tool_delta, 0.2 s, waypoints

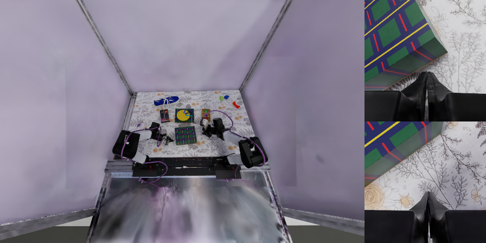R 155 922 423, -68 64 35, 47 1 88, 0. L -100 925 358, 89 42 -15, -32 38 -87, 0. Camera 958, -2 86 50, 100 2 0

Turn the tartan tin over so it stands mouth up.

R511475501522527459500 L499500500499499499500
